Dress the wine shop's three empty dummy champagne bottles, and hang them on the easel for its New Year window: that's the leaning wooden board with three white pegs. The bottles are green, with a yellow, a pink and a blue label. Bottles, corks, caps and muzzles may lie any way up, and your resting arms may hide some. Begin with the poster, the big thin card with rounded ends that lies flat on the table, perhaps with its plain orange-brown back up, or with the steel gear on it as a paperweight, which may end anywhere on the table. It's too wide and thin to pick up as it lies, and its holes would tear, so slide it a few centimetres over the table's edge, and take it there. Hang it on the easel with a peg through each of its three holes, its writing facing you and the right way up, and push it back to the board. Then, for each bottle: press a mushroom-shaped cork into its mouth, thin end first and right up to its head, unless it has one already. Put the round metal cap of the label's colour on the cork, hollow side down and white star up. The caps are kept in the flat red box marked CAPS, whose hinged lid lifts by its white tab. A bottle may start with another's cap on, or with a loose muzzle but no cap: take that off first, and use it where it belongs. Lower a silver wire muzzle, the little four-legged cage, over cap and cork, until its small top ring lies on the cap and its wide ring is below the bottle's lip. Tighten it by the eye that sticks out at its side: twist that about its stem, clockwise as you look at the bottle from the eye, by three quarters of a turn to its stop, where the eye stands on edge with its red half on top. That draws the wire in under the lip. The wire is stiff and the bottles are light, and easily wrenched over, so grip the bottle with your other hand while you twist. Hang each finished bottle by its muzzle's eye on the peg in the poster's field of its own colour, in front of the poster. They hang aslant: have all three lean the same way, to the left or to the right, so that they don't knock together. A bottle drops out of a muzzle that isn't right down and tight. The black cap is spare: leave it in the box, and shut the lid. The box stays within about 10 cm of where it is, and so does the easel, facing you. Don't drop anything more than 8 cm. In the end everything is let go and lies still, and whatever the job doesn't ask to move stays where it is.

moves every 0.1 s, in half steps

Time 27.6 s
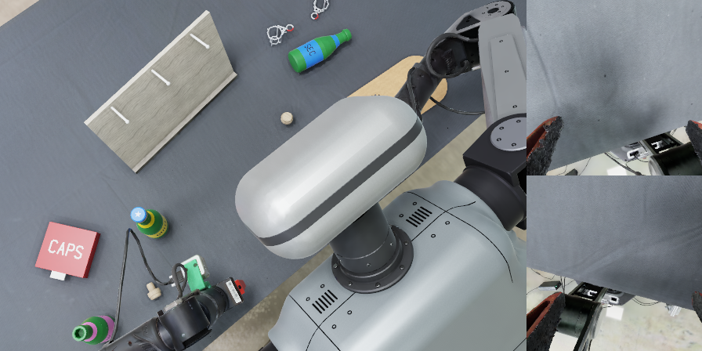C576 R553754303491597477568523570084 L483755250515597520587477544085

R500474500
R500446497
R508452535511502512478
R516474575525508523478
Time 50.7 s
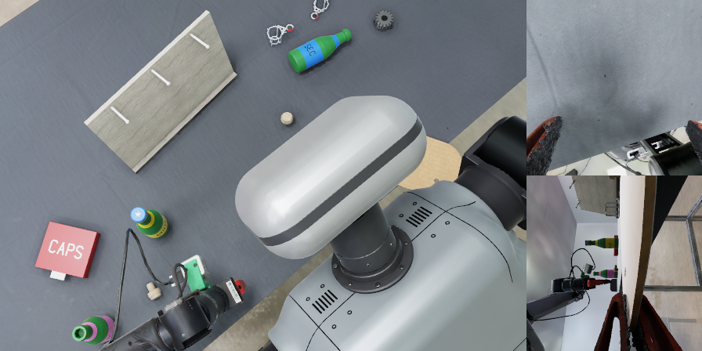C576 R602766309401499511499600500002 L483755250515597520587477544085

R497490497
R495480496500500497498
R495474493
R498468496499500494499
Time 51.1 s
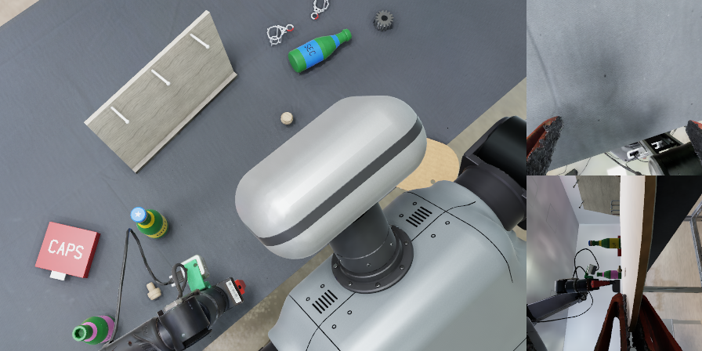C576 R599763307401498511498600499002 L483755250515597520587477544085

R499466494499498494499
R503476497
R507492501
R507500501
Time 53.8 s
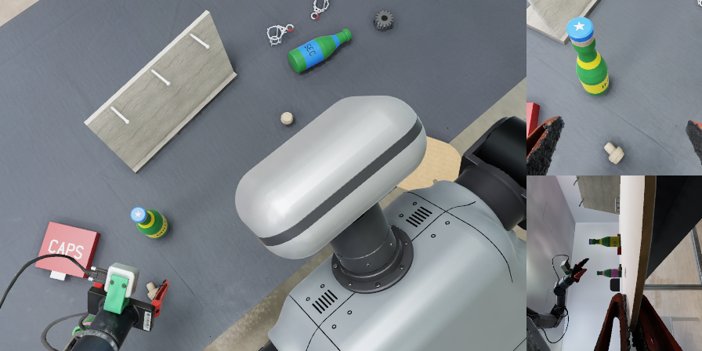C576 R599759307401500510500600499002 L449721258519572567596500473085

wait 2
R494486501523502500498
R489470501544502500498
R485462503551504500498
R486462504557504500498
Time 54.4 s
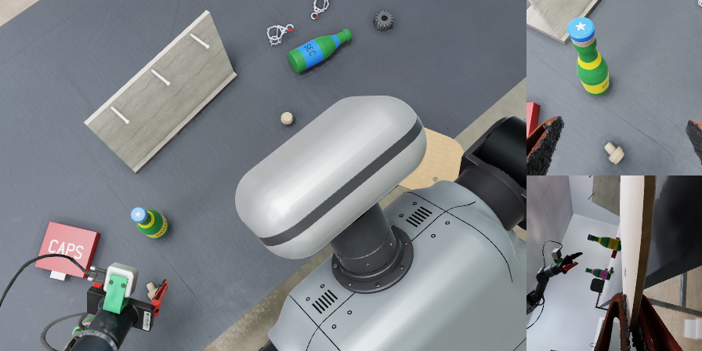C576 R597753307401497512501595532002 L449721258519572567596499473085

R483468505557502497498
R481470508556502494498
R477476512558502493498
R475480515557500490498
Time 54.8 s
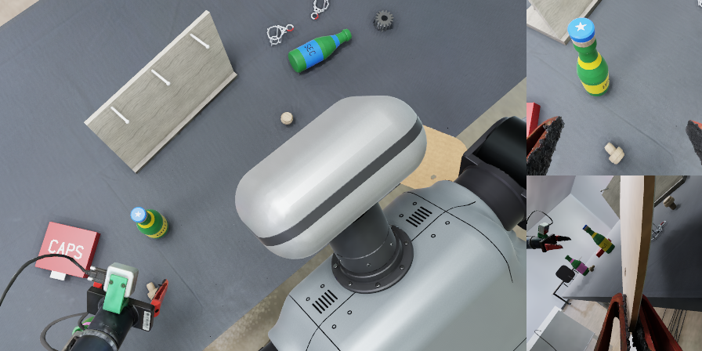C576 R593748307401497511506572569002 L449721258519572567596499473085

R469484519556498489498
R463484524557496490498
R456484529559494491498
R452484531559492494498
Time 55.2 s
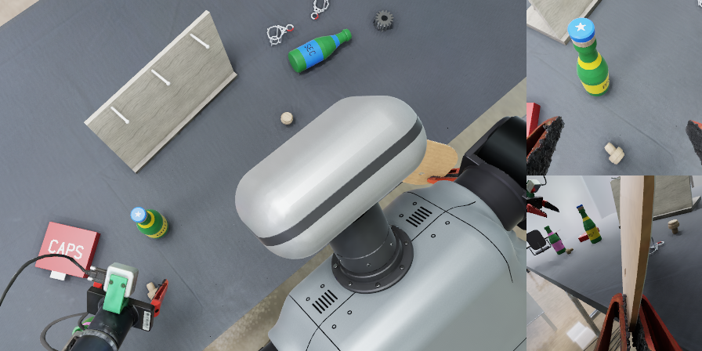C576 R586746309400501507507535593002 L449721258519572567596499473085

R447482537559490497498
R442480540560490500498
R436476544560490505498
R435472545561490508498
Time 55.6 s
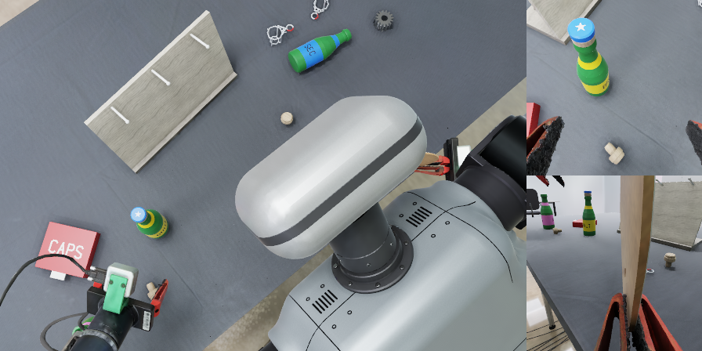C576 R577744314400501501501498600002 L449721258519572567596499473085

R432468545561488511498
R429466546561488514499
R427464549561490516498
R424462546559490520498
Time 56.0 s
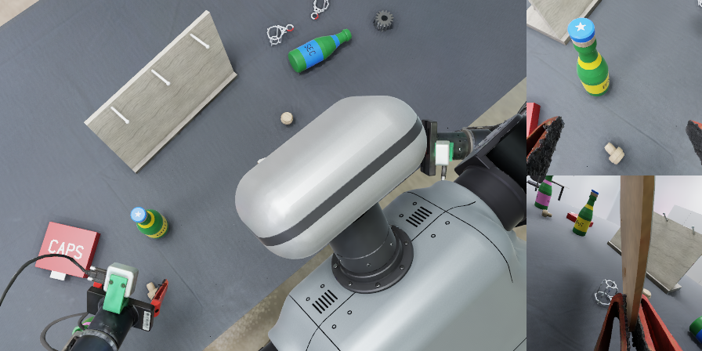C576 R563739323400496492495452587002 L449721258519572567596499473085

R424460546559490522498
R422458545561492524499
R419458545561492526499
R418458544558492530498
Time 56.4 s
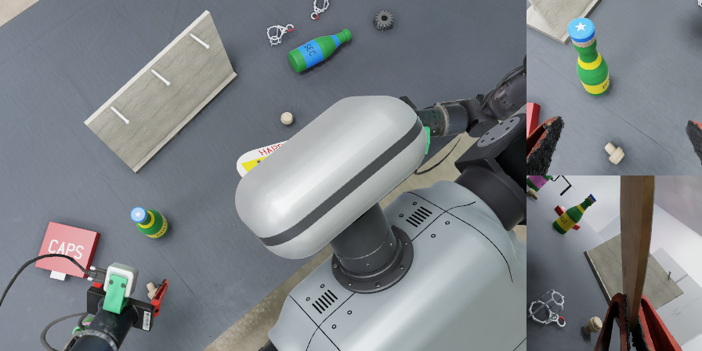C576 R550732331402487482500420559002 L449721258519572567596499473085

R415460544557494531499
R415460541557494531499
R413460540557494531499
R413460540558494534498
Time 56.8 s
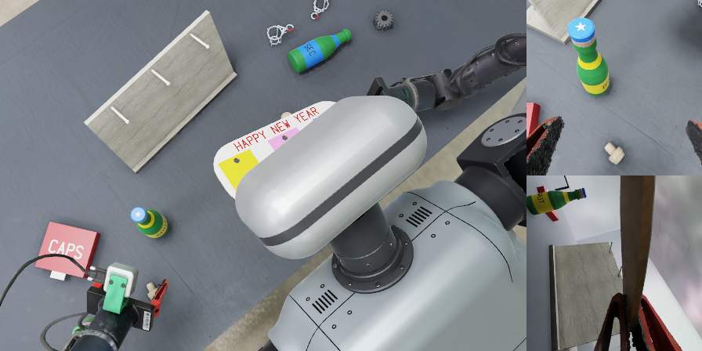C576 R536726339406479472515404523002 L449721258519572567596499473085

R413460540556494535498
R412460539555494534499
R411456536555496534498
R413456535556496535499
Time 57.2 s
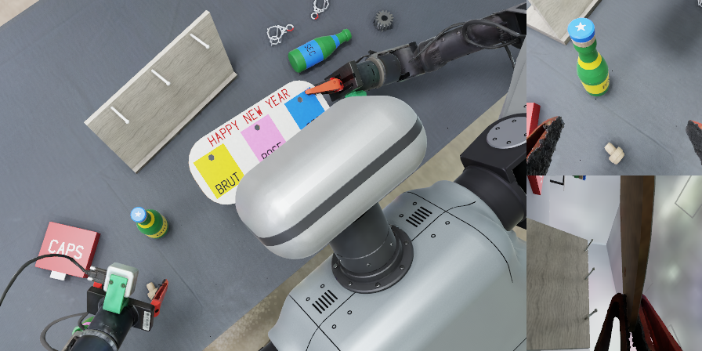C576 R523722346411474462532406489002 L449721258519572567596499473085

R414458533556496535499
R413460535556496533499
R412460532556496533499
R412458532556498535499
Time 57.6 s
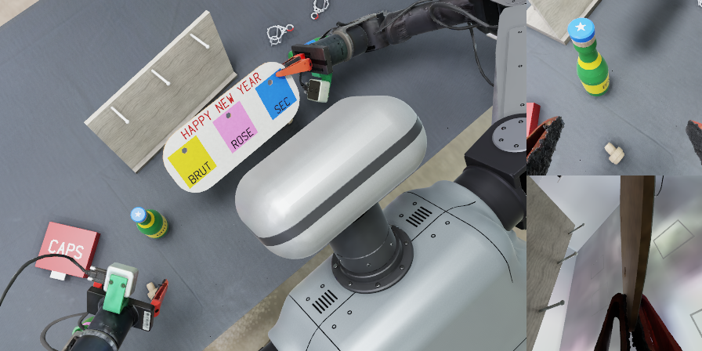C576 R509717354417475450550426454002 L449721258519572567596499473085

R412462532555498534499
R411466531553498533499
R415470526549500535499
R415472521545500534499
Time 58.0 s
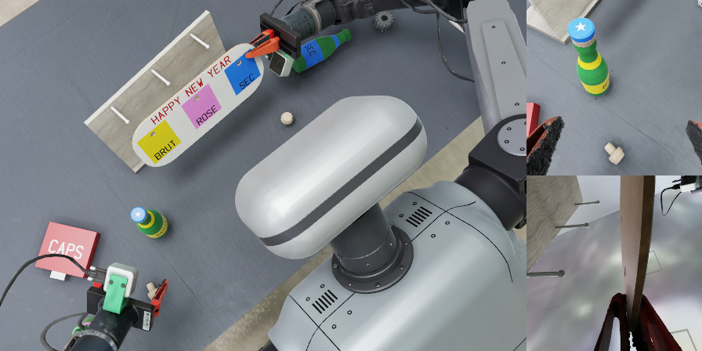C576 R493713363422478442562466429002 L449721258519572567596499473085

R444480506525498520499
R471484494506496508499
R490490490
R497494495
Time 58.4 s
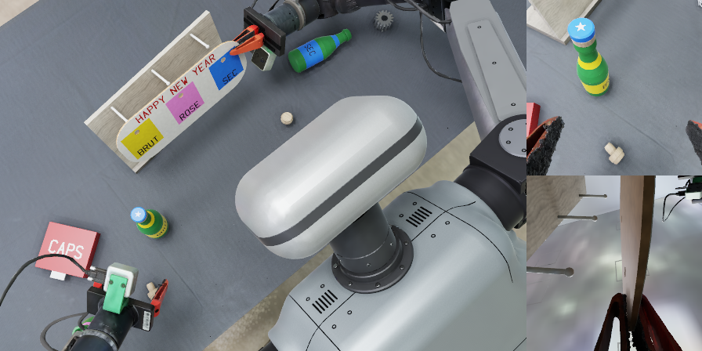C576 R487711363423477440564474428002 L449721258519572567596499473085

R498494496
R498494496
R498496499
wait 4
R492502509
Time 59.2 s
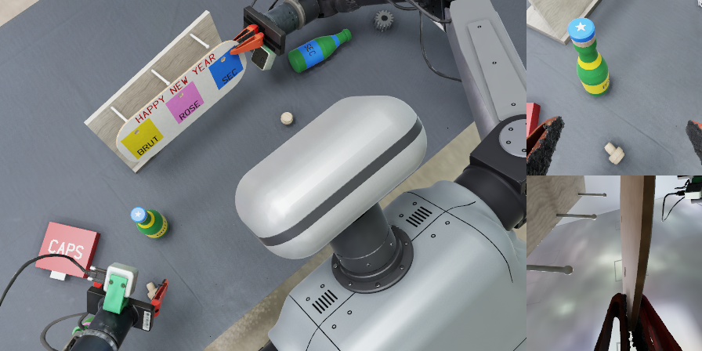C576 R488711363424477439565475428002 L449721258519572567596499473085

R486504517
R480506518
R480504512
R482504506
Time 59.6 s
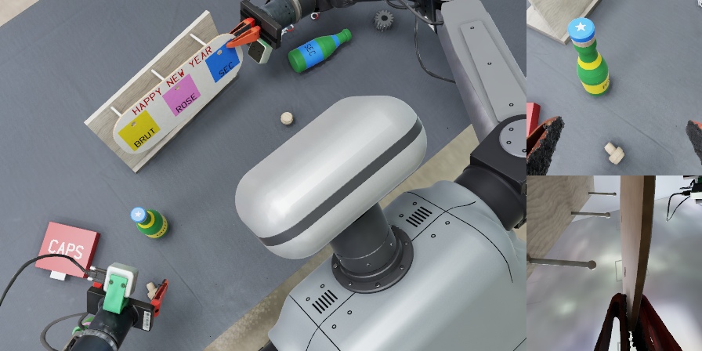C576 R485712367423477440564475428002 L449721258519572567596499473085

R486502504
R492500501
R496500499
hold
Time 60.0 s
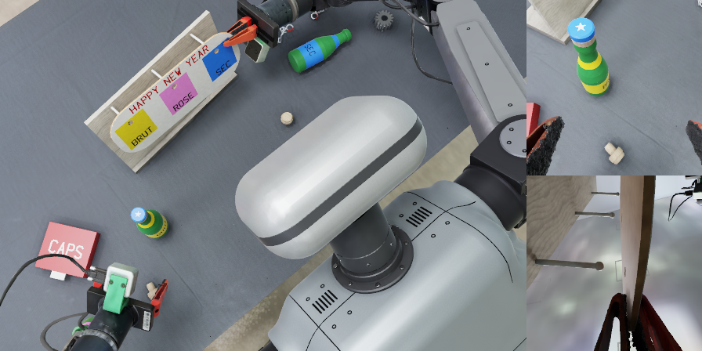C576 R484712368424477440565475428002 L449721258519572567596499473085

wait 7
R496502502
R493502502498498499499
R492502504
R490502502
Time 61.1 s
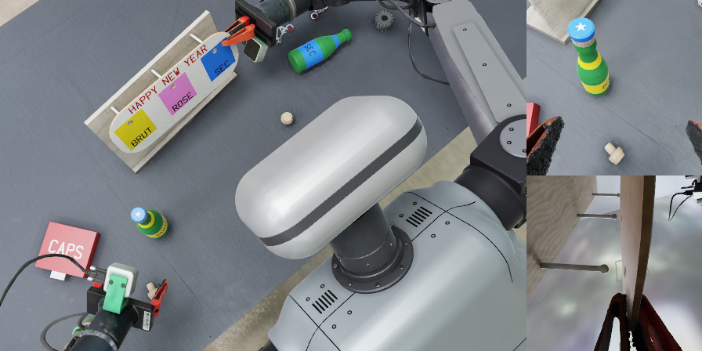C576 R483712368424477439565474429002 L449721258519572567596499473085

R489502504
R491502505
R489502507
R489502507
